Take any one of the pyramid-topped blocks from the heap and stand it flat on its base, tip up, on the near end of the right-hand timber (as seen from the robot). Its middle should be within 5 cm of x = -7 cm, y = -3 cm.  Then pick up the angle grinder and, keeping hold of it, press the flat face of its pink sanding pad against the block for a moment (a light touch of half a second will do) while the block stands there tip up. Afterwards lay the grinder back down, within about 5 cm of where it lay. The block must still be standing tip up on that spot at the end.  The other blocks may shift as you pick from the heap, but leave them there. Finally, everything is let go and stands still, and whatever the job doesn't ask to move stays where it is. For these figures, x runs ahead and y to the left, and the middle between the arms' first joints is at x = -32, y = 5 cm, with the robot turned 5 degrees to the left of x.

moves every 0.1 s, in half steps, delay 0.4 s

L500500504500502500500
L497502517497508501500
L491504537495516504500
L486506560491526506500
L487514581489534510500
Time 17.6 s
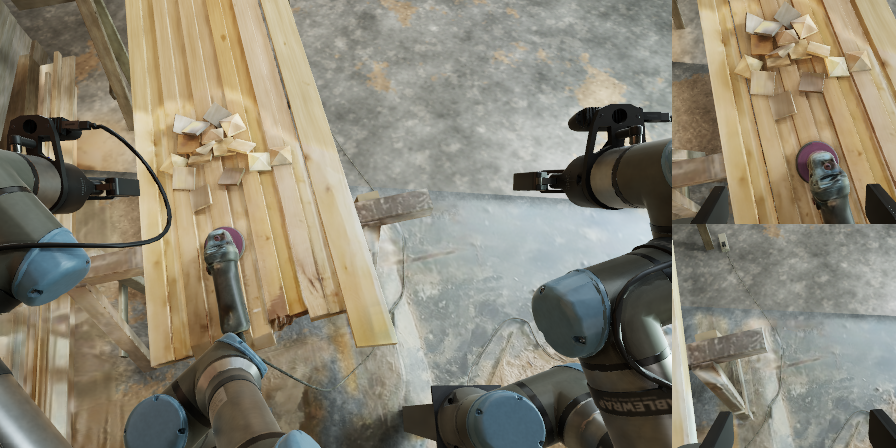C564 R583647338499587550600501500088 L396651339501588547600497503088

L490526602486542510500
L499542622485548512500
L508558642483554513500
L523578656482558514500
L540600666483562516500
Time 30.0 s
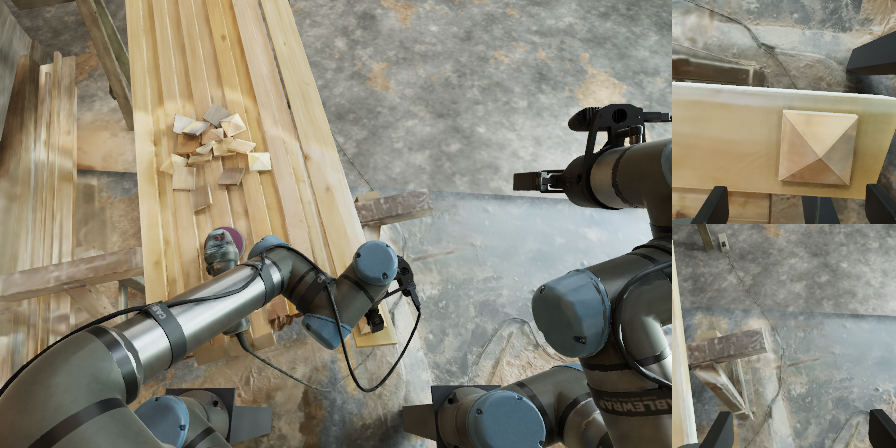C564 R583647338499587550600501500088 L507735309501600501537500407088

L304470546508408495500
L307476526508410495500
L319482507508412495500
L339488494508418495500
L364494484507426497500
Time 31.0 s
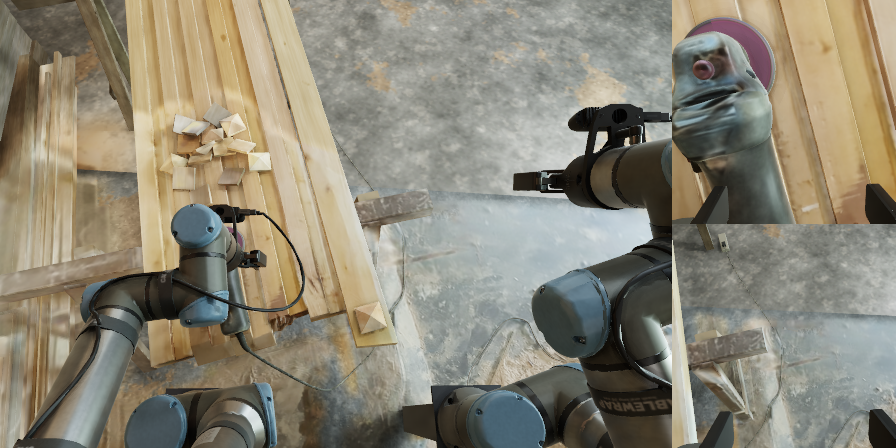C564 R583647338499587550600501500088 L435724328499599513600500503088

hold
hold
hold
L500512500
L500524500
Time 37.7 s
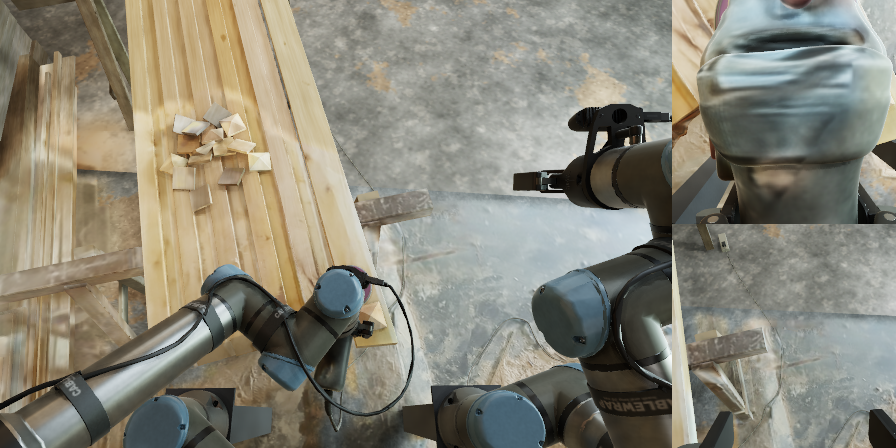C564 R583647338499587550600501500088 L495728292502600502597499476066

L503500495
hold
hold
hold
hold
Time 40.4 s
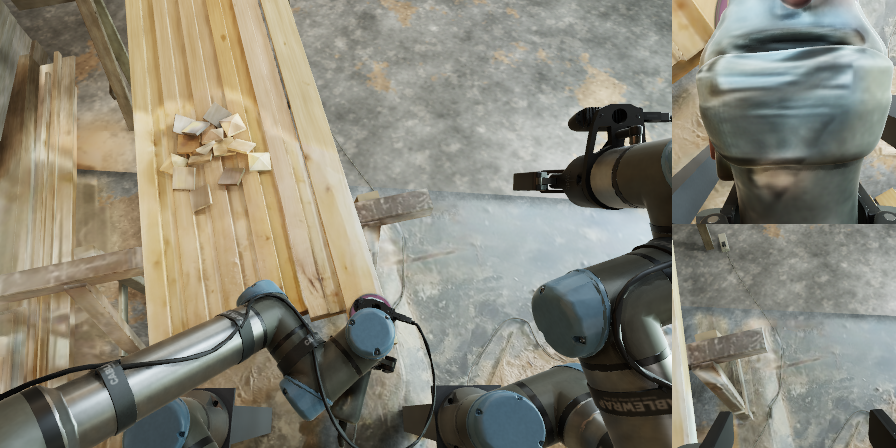C564 R583647338499587550600501500088 L506733277500600500594500467066

L498506496
L497506498
L497504498
L497504498
L497502498
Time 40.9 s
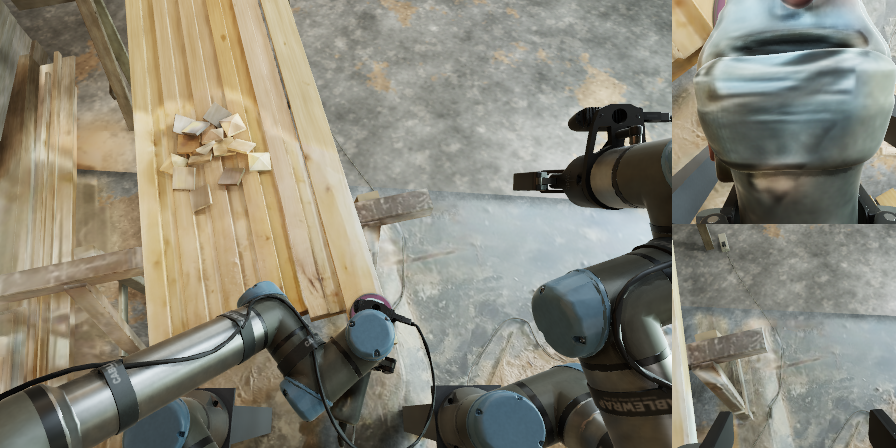C564 R583647338499587550600501500088 L506734276500600500594500467066

L497502498
hold
hold
hold
hold
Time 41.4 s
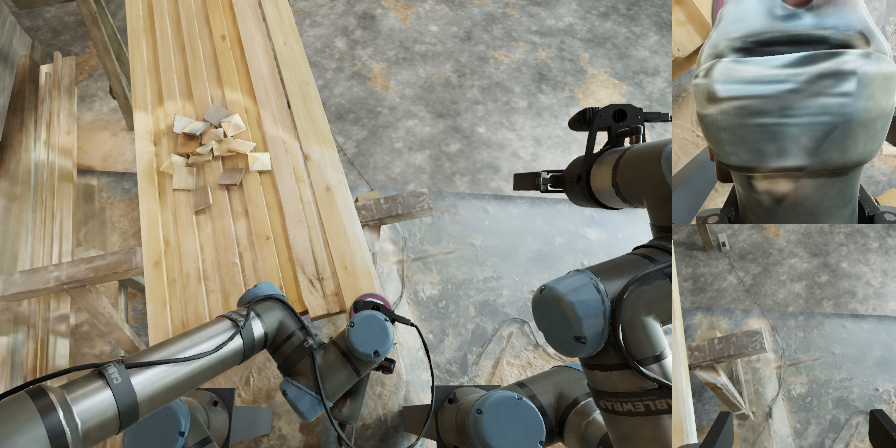C564 R583647338499587550600501500088 L506735276500600500594500467066

L500488500
L500476500
L502466501
L503468502
L503480502
L503492502
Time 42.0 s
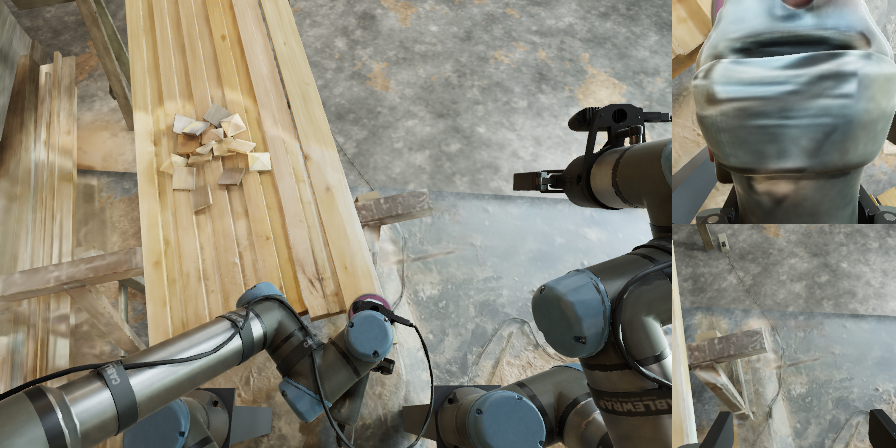C564 R583647338499587550600501500088 L505734276499600500594501467066

hold
hold
hold
L497498508
L488500528501496498490
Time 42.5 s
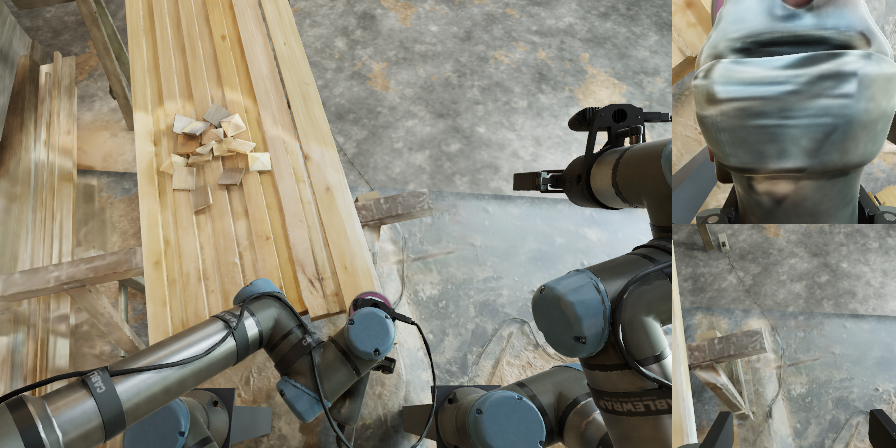C564 R583647338499587550600501500088 L505729276499600500594500467066

L471502555502490497490
L449506582502484497490
L428506601502480497490
L406506613503478499490
L387508618504474498490
L369510616506472499490
L354512609506470499490
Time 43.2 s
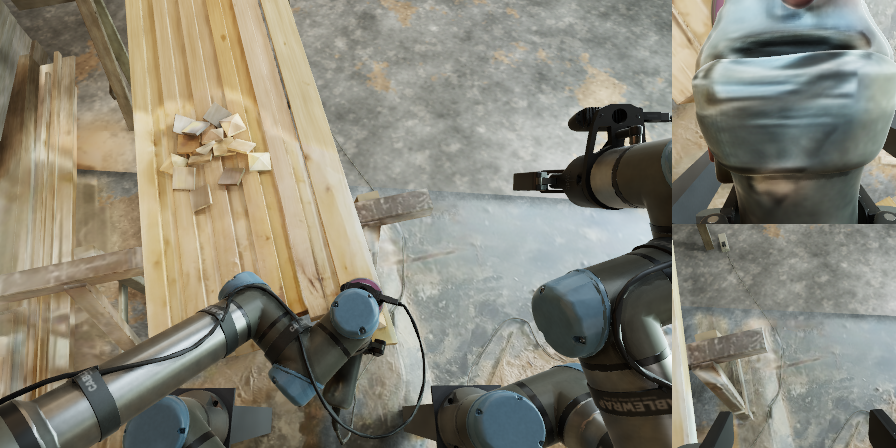C564 R583647338499587550600501500088 L501730284501600501596499472066

L344512596504470500490
L337512580504470500490
L339512562504470500490
L347510546506472501490
L359510530503474502490
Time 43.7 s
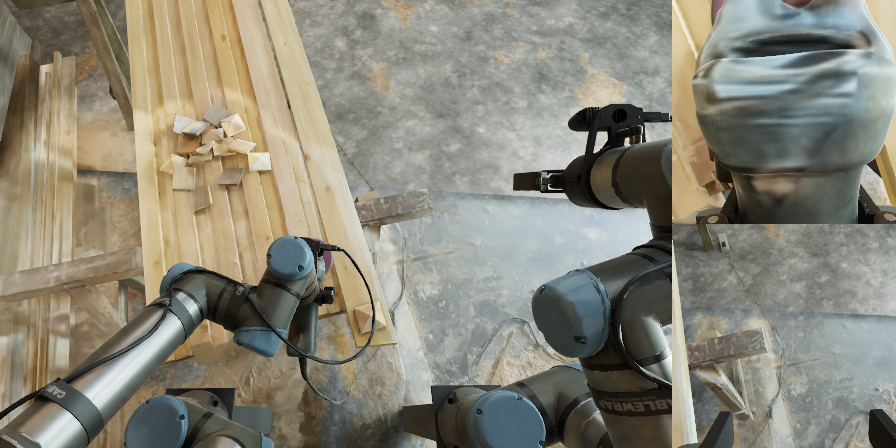C564 R583647338499587550600501500088 L475732310502600504600498491066

L375510516503478502490
L397508507503482502490
L421506502503486502490
L452504501502492501490
L479502499
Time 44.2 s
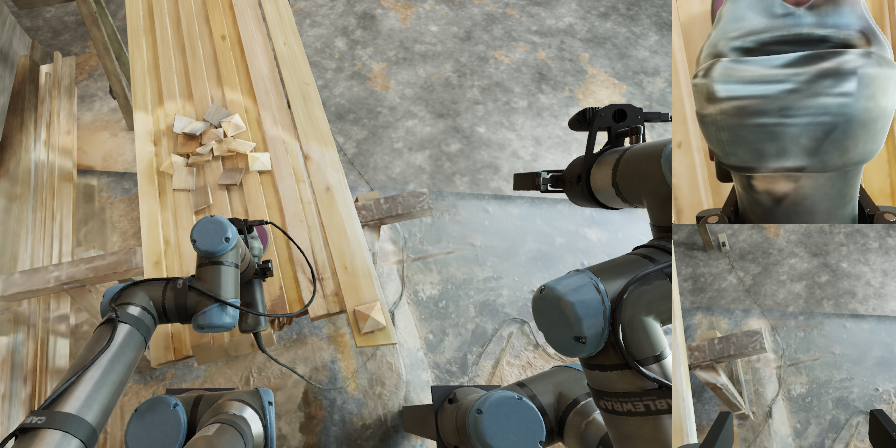C564 R583647338499587550600501500088 L437734324500600508599499516066

L496502500
hold
hold
hold
hold
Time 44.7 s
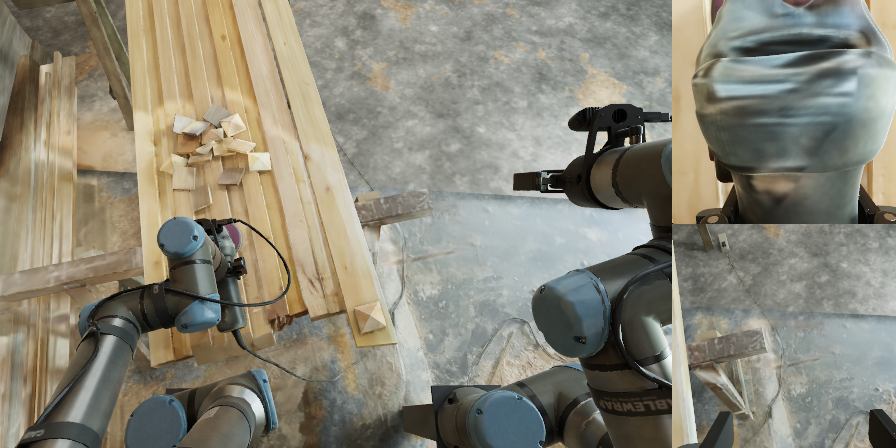C564 R583647338499587550600501500088 L424736324498600509597500524066

L501506498
L501512498
L501516498
L500514500
L500514500
L500512500
L500512500
L500508500
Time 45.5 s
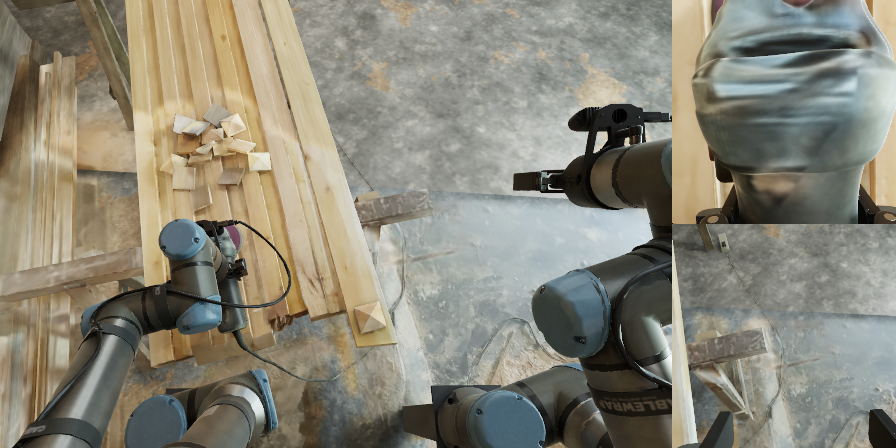C564 R583647338499587550600501500088 L424737324498600509597500523066

L500508500
L500508500
L500508500
L500508500
L500506500
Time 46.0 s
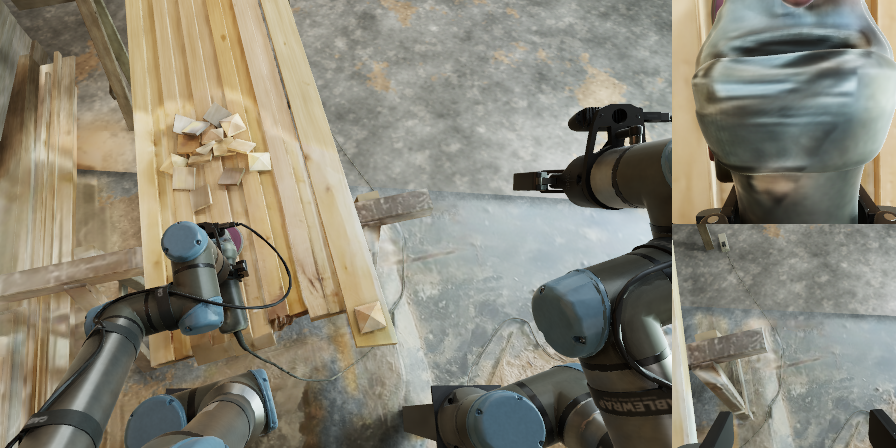C564 R583647338499587550600501500088 L424740324498600509597500523066

L500506500
L500506500
L500506500
L500506500
L500506500
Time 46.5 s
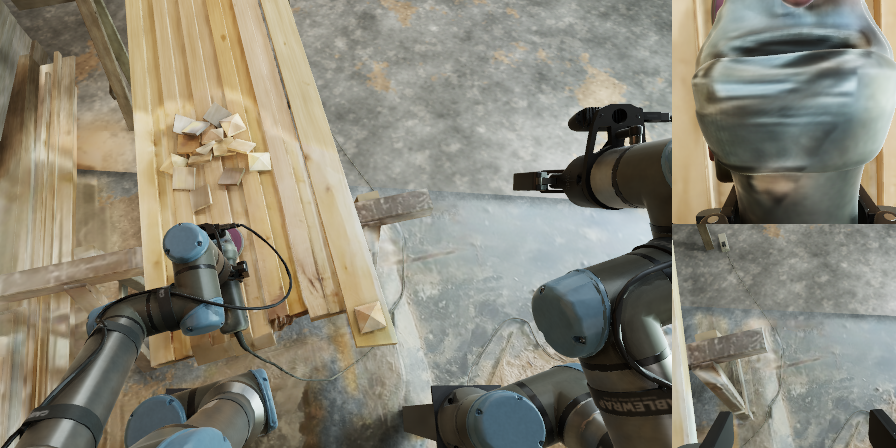C564 R583647338499587550600501500088 L424741324498600509597500523066

L500506500
L501506498
L501506498
L501504498
hold
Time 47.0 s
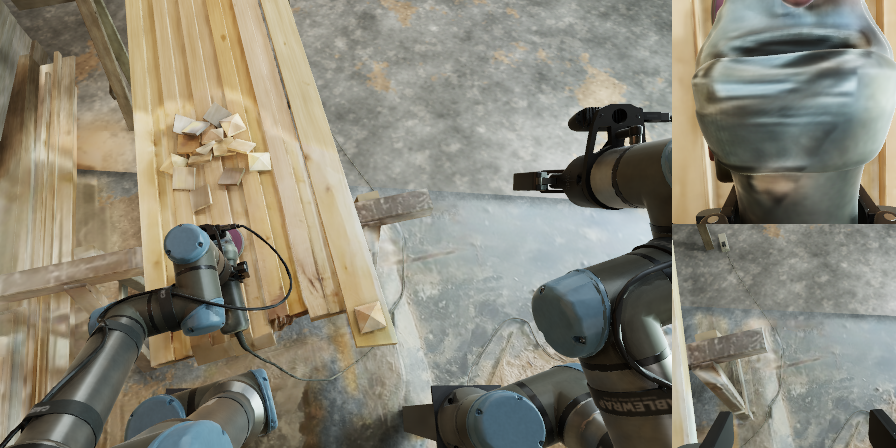C564 R583647338499587550600501500088 L424742325498600509597500523066

hold
hold
L500500500500500500522
L500500500500500500522
L500500500500500500522
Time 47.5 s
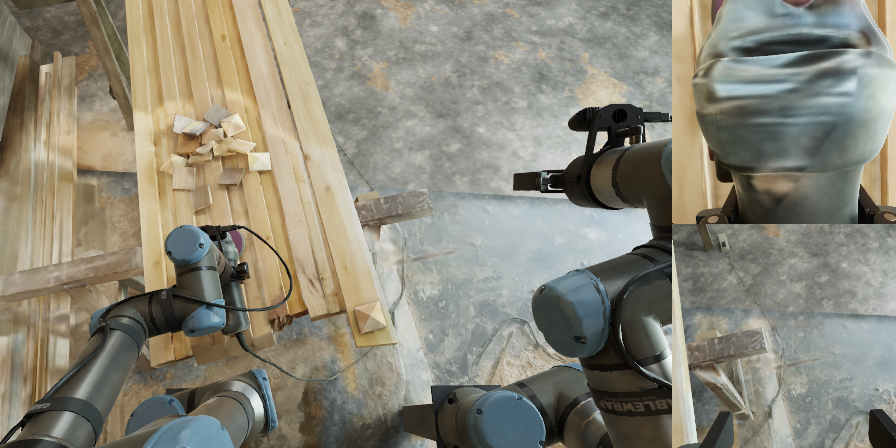C564 R583647338499587550600501500088 L424743324498600509597500523066

L500500500500500500515
hold
hold
hold
hold
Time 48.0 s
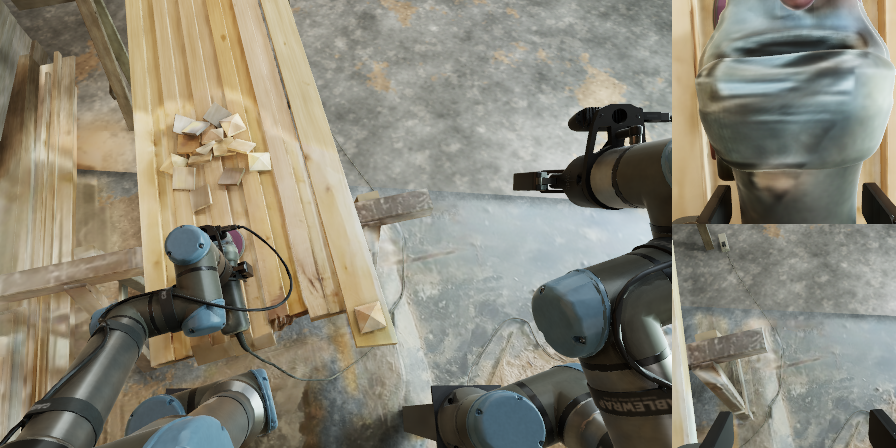C564 R583647338499587550600501500088 L424743324498600509597500523084

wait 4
L500488500
L500476500
L500466500
L500466500
L500466500
L500466500
L500470500
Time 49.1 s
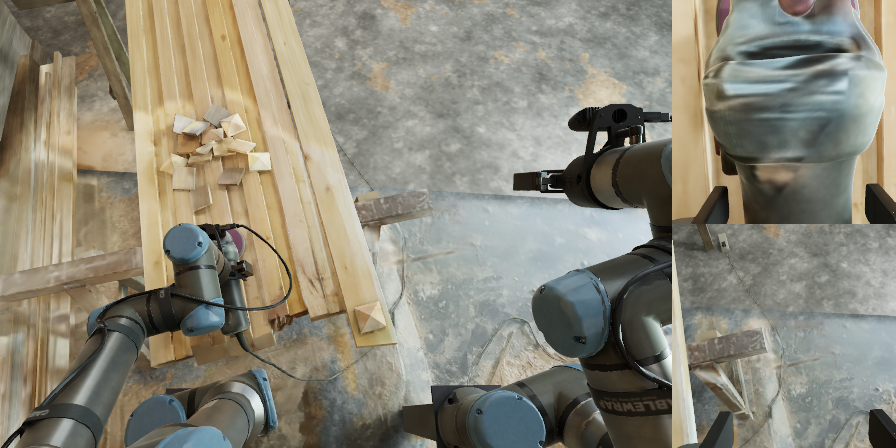C564 R583647338499587550600501500088 L424741324498600509597500523087

L500470500
L500470500
L499466502
L499466502
L500466500
